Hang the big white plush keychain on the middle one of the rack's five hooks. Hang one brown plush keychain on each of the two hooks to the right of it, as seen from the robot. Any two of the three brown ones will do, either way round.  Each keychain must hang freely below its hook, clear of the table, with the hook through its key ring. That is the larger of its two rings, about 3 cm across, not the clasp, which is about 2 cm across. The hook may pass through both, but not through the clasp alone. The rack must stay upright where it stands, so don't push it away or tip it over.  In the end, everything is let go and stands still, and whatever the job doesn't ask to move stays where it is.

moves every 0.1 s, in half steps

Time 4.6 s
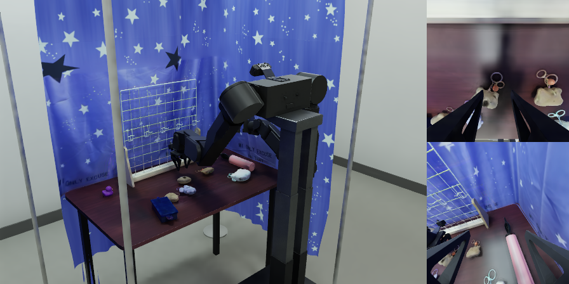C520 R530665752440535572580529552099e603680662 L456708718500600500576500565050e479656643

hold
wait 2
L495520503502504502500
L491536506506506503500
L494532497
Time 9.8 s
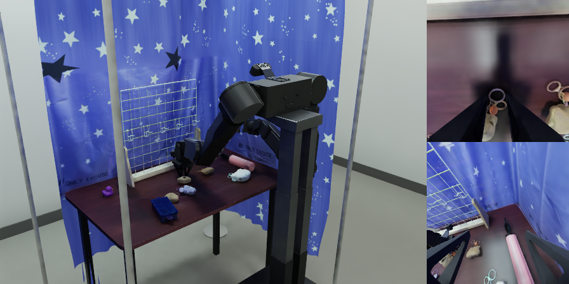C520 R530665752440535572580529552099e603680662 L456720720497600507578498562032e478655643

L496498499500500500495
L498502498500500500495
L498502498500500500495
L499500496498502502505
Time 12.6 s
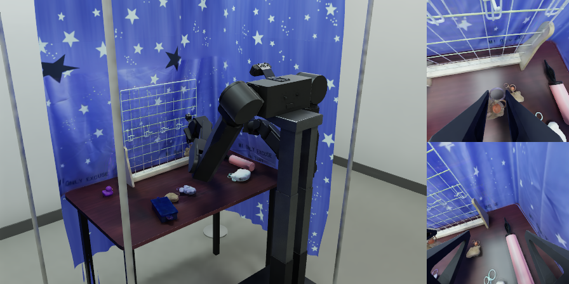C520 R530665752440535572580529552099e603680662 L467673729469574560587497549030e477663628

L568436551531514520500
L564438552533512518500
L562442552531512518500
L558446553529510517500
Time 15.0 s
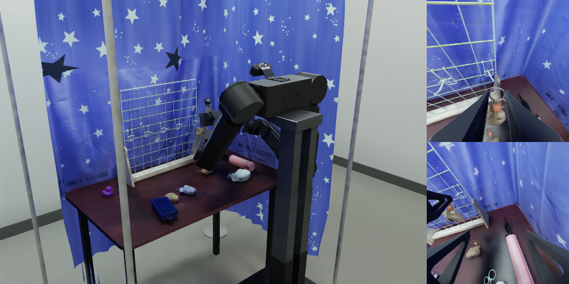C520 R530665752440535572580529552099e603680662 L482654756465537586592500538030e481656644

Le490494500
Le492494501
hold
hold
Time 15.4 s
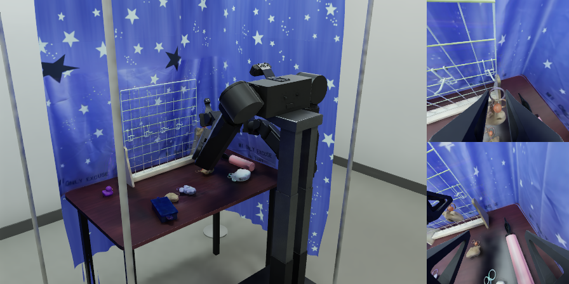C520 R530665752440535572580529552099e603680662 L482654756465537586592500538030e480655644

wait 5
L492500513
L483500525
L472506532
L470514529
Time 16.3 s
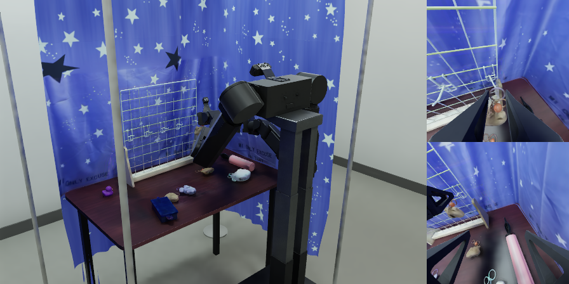C520 R530665752440535572580529552099e603680662 L479654760465536587593502537030e479653646

L480514523e491480517
L490510521e493480517
L495504519
L493514515
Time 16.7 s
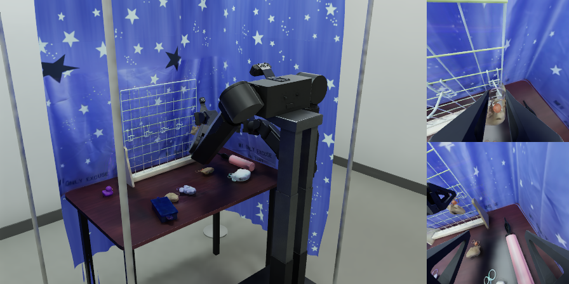C520 R530665752440535572580529552099e603680662 L475655763464536586592501538030e477650648

L496518513
L498514514
L499506516
L503506517e496484513
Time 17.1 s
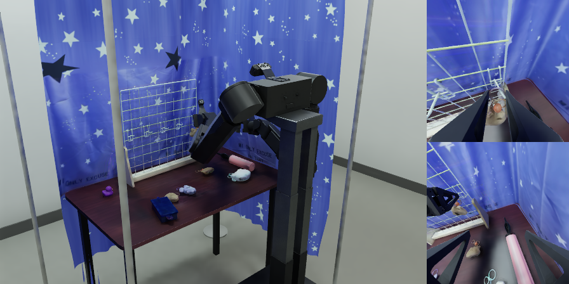C520 R530665752440535572580529552099e603680662 L473658764464536586592501538030e477649649

L504502513e496486511
L507498507
L504504503
L504506503
L504506503
L504506503
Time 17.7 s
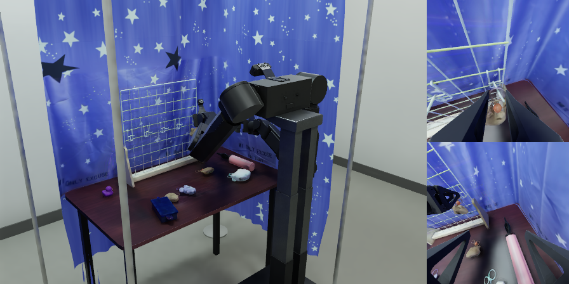C520 R530665752440535572580529552099e603680662 L473658765464537586592500538030e476648650

L504504503
L506500503
L508498503
L508498503
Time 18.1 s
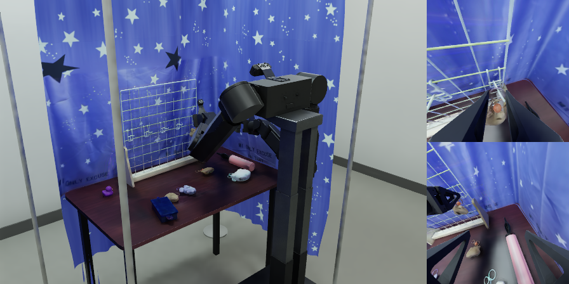C520 R530665752440535572580529552099e603680662 L473658765465537586592500538030e476648650

L506498501
hold
hold
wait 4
L500500500500500500520
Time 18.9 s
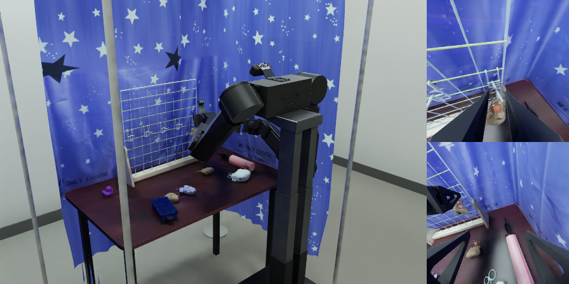C520 R530665752440535572580529552099e603680662 L474658766465537586592500538034e477648650

L500502500500500500520
L500502500500500500512
hold
hold
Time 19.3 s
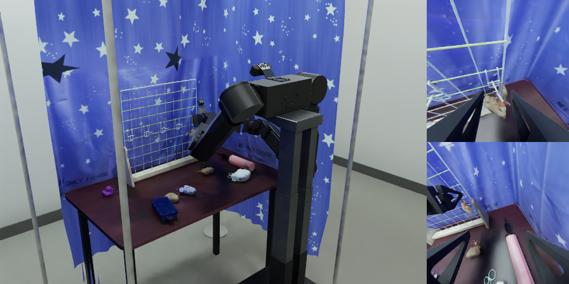C520 R530665752440535572580529552099e603680662 L474658766465537586592500538049e477648650

hold
hold
L514498476
L529496450
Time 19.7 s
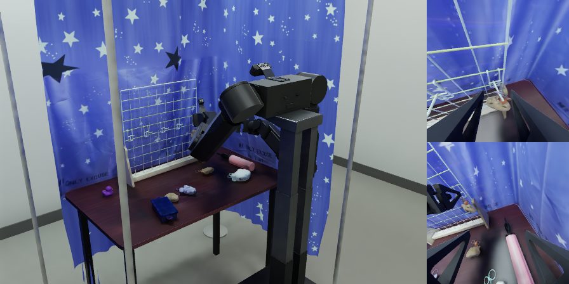C520 R530665752440535572580529552099e603680662 L475656764464536586592500539049e476648649

L530496434502506500500
L507522418496506501500
L483526412493502505500
L478524417487506506500
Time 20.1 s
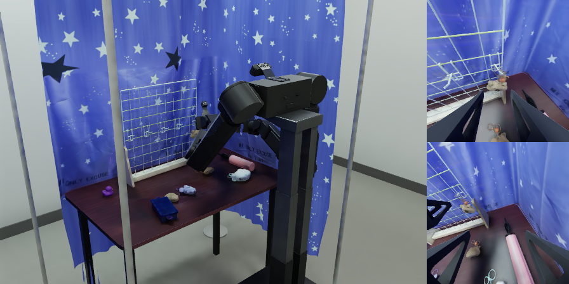C520 R530665752440535572580529552099e603680662 L478658750467539586594503535049e472654639

L486524422481514503500
L478522429483514505500
L469528425481512505500
L473536424475514504500
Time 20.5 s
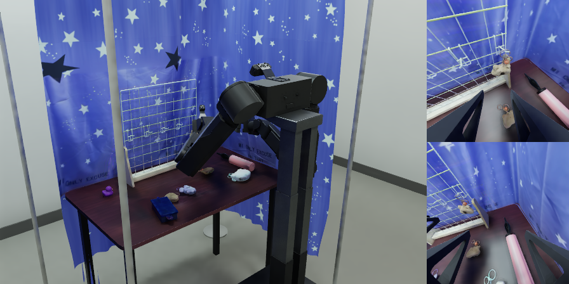C520 R530665752440535572580529552099e603680662 L476663738474550582596509525049e463653628

L474530430479512504500
L472526432481512507500
L475532426477514506500
L472530430479512504500
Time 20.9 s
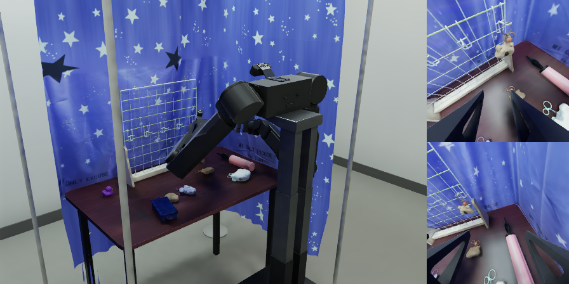C520 R530665752440535572580529552099e603680662 L472668726480561576598516513049e455650618

L466530431479512504500
L470532430475514506500
L467528433479512506500
L467526433479512504500
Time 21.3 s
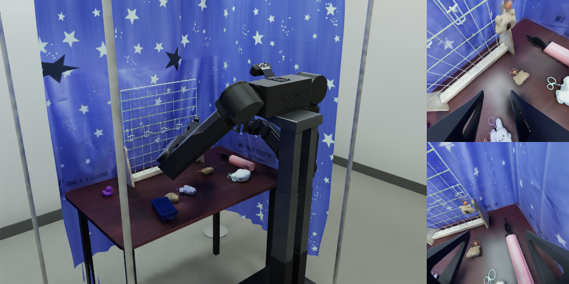C520 R530665752440535572580529552099e603680662 L469674713487573568598519499049e449645608

L468530429477512506500
L465528435479510506500e479478449
L465528435479512504500e480476452
L465528435479512504500
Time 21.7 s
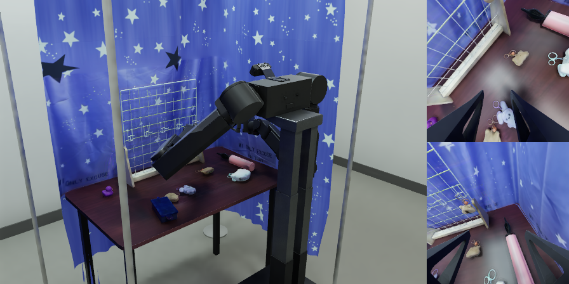C520 R530665752440535572580529552099e603680662 L466680702492582557597521485049e445641600

L457524435479508506500
L461530434479508506500
L467540433477512506500
L464536439477510506500
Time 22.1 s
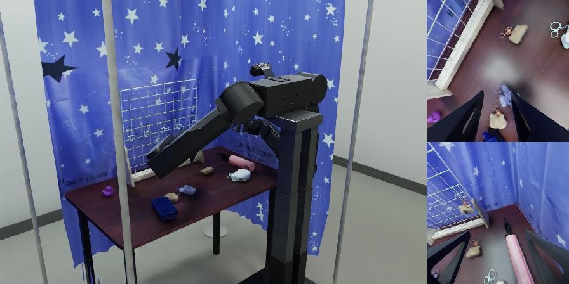C520 R530665752440535572580529552099e603680662 L463687690494589545594520472049e442637594

L458538442476508508500
L460542442477510506500
L462544442477508506500
L459546448479506506500
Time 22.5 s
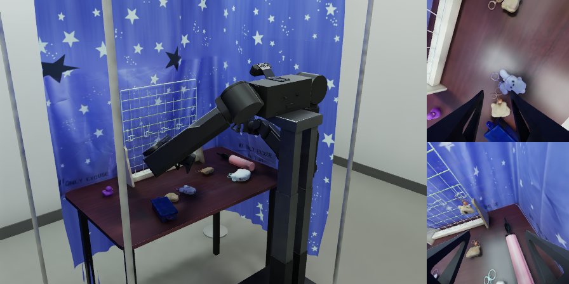C520 R530665752440535572580529552099e603680662 L459696681495595532590518460049e440633592

L465540459483506505500
L466536463485504505500
L468528466487502506500
L470516474491500504500
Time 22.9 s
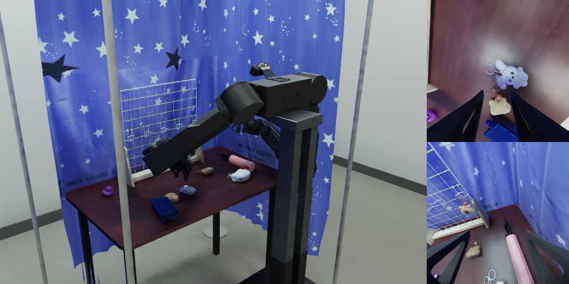C520 R530665752440535572580529552099e603680662 L458702676496597524587515453049e439633592

L471514479493498505500
L471512481495498505500
L473514479
L476512477
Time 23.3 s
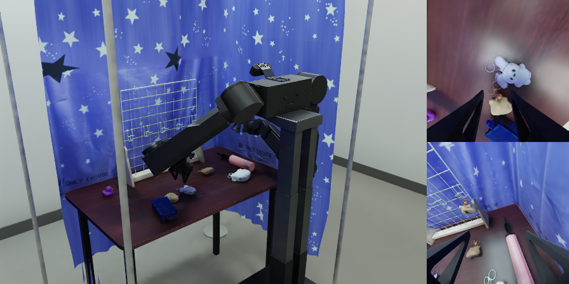C520 R530665752440535572580529552099e603680662 L456704675495597523587516453049e439633592

L476514475493498503500
L478516474493498503500
L480516476e502502486
L481510480
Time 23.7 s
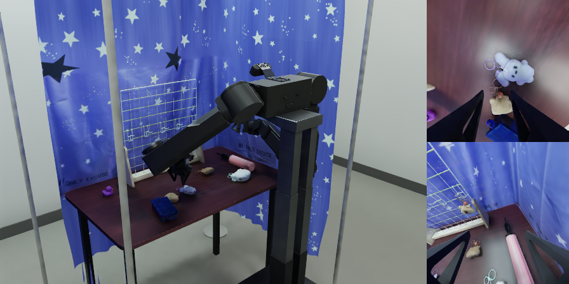C520 R530665752440535572580529552099e603680662 L455706673494598521586516451049e439633592

L482506485
L482502487
L484502487
L484500487
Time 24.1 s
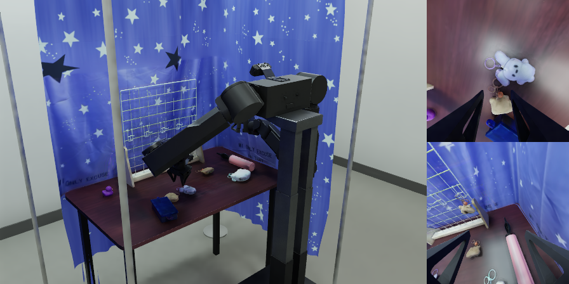C520 R530665752440535572580529552099e603680662 L454706672494598521586516452049e439633591

L486502487
L491502492
L496500497
hold
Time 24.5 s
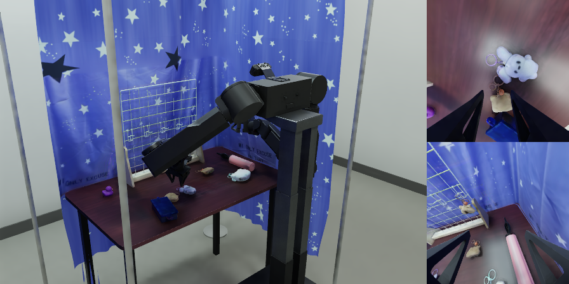C520 R530665752440535572580529552099e603680662 L453706671493598520587516453049e439632590

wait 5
L502506502494514499500
L501512506490528500500
L496516513487530502500
L498510524489530502500
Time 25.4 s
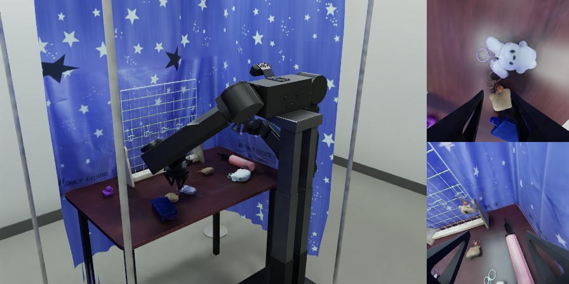C520 R530665752440535572580529552099e603680662 L452709668497599513577511437049e438630593

L509512528492532499500
L512516523490534498500
L505516517489532502500
L506512521489530502500
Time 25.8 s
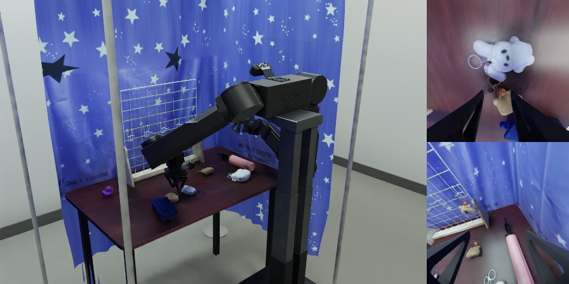C520 R530665752440535572580529552099e603680662 L452713669500600505561504421049e438629601

L511506520494520501500
L508508522496522501500
L507512516492530501500
L507508519494520501500
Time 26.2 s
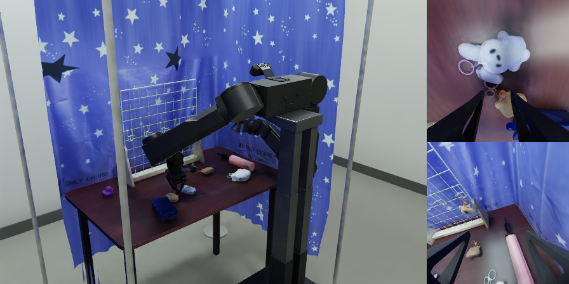C520 R530665752440535572580529552099e603680662 L452715669501600500549499413049e438628606

L510500524500508500500
L509496518
L508498514
L507498516
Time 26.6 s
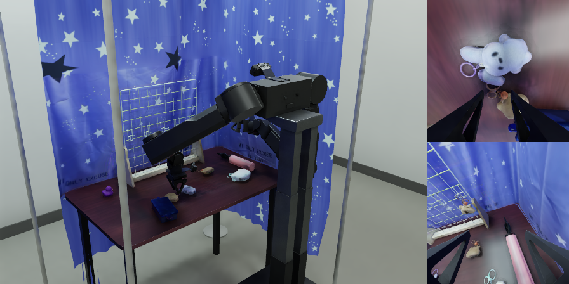C520 R530665752440535572580529552099e603680662 L452715670501600499548499412049e438628608

L507498516
L510496514
L506498509
L504500503
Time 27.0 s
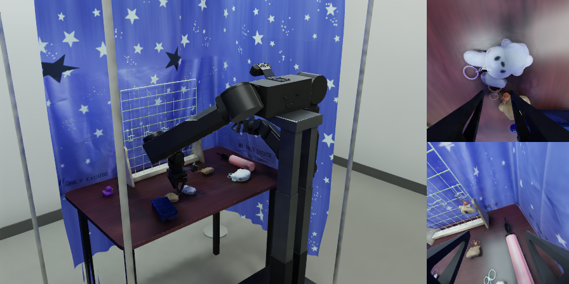C520 R530665752440535572580529552099e603680662 L453715671501600500546499411049e438628609

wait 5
L499510504500502500500
L499518506500506500500
L499520506
L496518501498502500500
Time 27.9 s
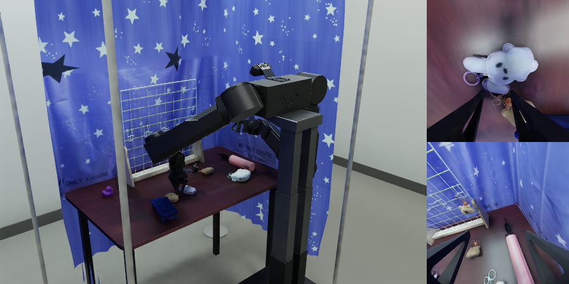C520 R530665752440535572580529552099e603680662 L454718673501600500543500410049e439629612

L492516499
L494516497498502502500
L496516497
L501518496
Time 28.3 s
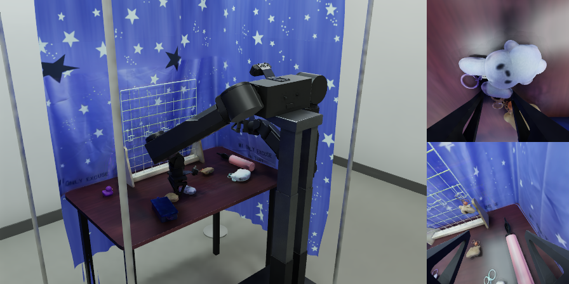C520 R530665752440535572580529552099e603680662 L453720673500600500541500409049e440629613

L499512496
L499510492
L499508492
L499508492
L499508492
L501508492
L499506496
L496504497
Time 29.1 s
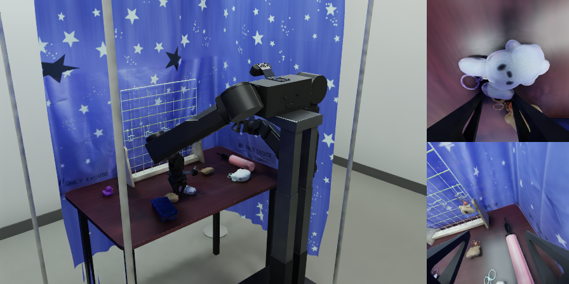C520 R530665752440535572580529552099e603680662 L453721673500600500541500409049e440629614

L496502497
L496502497
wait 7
L493500493500498500495
L490500488500498500495
L488502486500498500495
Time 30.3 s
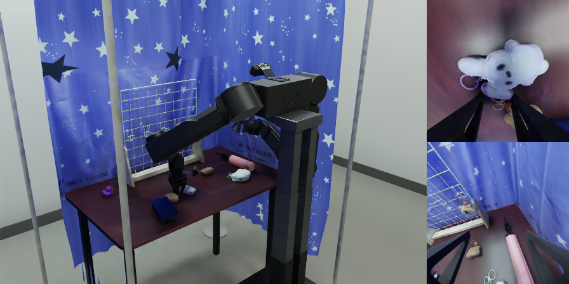C520 R530665752440535572580529552099e603680662 L453721673501600500541500409045e440629614

L488502488500498500495
L488504488500498502495
L488504488500498502495
L490504488500498502495
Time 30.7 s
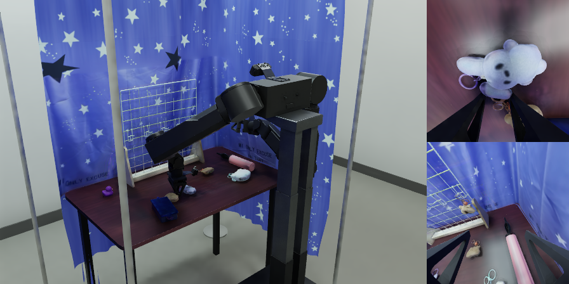C520 R530665752440535572580529552099e603680662 L453721673502600500540500408041e440629614

L488504488500498502495
L490504488500498502495
L488504488499498504495
L488504488499498504495
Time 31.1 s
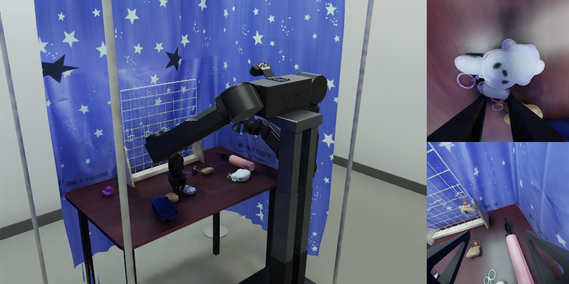C520 R530665752440535572580529552099e603680662 L453721673502600500540499408034e440629613

L490504488500496502495
L492504488500498502495
L492502488500498502495
L492502490500496502495
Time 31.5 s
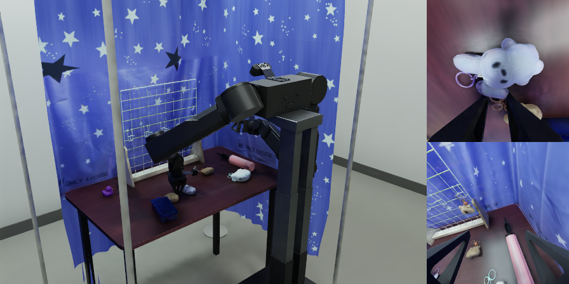C520 R530665752440535572580529552099e603680662 L453721673501600500540500408030e440629613

L492502490500496502495
L492502488500498500495
L490494488500498500508
L484482485
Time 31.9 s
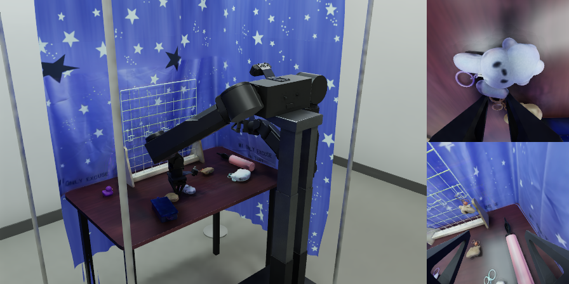C520 R530665752440535572580529552099e603680662 L452720673501600500540500408030e439629613

L486470485
L488460488
L495470493
L495476503
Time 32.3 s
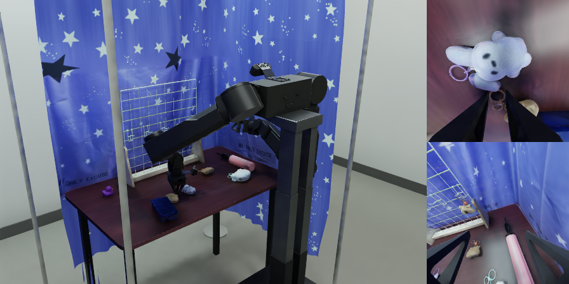C520 R530665752440535572580529552099e603680662 L452718670501600498541498409030e439628611

L491482504
L491482503
L489482502
L491482503
